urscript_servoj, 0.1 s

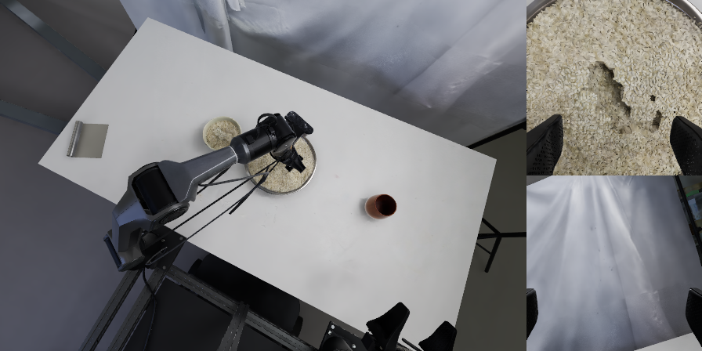R joints 0 1 -1 9 -14 9, 172 -309 321, 93 -4 35, 8 -94 -32, 100. L joints -29 128 -105 0 64 -11, 420 56 101, 19 -6 -98, -35 -94 -1, 69. Camera 168 -2 786, 24 12 -96, 44 -90 0
servoj([0.0065, 0.0135, -0.0183, 0.1655, -0.2451, 0.1616]) # right
rq_move(0) # right
servoj([-0.5092, 2.2312, -1.8290, -0.0005, 1.1192, -0.1978]) # left
rq_move(79) # left

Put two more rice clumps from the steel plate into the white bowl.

servoj([-0.5757, 2.3249, -1.9607, -0.0076, 1.1830, -0.2097]) # left
